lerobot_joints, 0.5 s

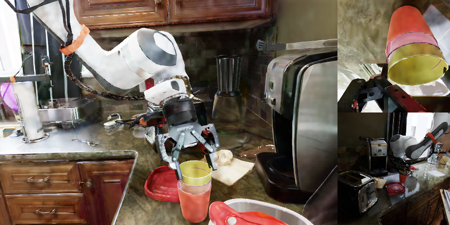R joints 6 2 -3 -130 -37 118 129, 485 -88 114, -10 -53 -84, 97 -23 3, 77. Camera 231 -399 365, 51 82 -27, 84 -54 -5
{"j1.pos": 6.3, "j2.pos": 1.7, "j3.pos": -2.9, "j4.pos": -130.3, "j5.pos": -37.1, "j6.pos": 118.4, "j7.pos": 129.1, "grip.pos": 87}

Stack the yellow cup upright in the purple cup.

{"j1.pos": 6.3, "j2.pos": 1.7, "j3.pos": -3.0, "j4.pos": -130.4, "j5.pos": -37.2, "j6.pos": 118.5, "j7.pos": 129.1, "grip.pos": 100}
